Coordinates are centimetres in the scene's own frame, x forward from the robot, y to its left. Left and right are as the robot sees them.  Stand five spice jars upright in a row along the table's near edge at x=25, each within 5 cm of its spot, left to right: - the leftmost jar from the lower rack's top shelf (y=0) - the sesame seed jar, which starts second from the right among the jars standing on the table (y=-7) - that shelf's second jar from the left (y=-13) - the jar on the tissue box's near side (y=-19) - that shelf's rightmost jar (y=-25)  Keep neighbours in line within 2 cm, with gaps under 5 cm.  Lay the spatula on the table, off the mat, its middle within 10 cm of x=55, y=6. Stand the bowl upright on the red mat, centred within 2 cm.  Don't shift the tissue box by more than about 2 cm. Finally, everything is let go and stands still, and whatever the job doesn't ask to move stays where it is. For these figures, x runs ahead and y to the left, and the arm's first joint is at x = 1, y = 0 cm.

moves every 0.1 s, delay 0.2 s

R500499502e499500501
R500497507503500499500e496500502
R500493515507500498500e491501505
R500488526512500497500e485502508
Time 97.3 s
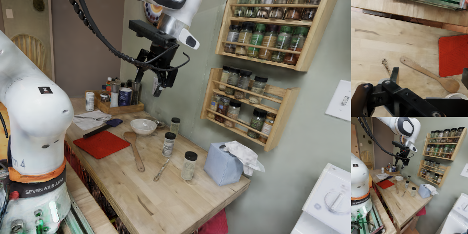C521 R479541403473596500424479562088e400469335

R502482536516500495500e478503513
R504477543520500493500e472505517
R507472549523500490500e467506521
R511467554525500488500e464508525
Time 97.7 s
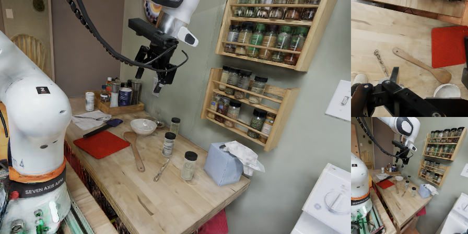C521 R478538411475596509424475560088e397469337

R515464556526501485500e462510530
R520461557526502483500e461511536
R526460556526503481500e461513542
R532461554525505479500e462515547
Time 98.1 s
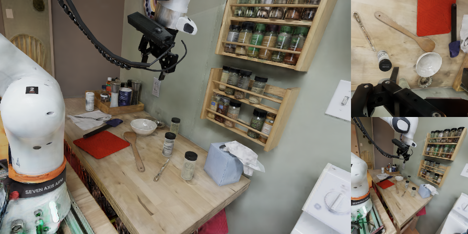C521 R481529428484593533422468554088e389470344

R538462550524506477500e464517552
R545466544522508476500e468519557
R550470537520510475500e471521561
R556475528517512474500e476523564
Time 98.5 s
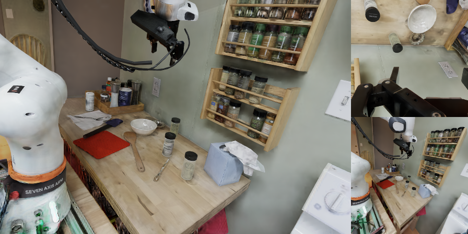C521 R489517446502582557419468549088e380473356

R560481519514514474500e481525565
R563487509511516475500e486526566
R565493500509518476500e491527565
R565498491506519477500e496528564
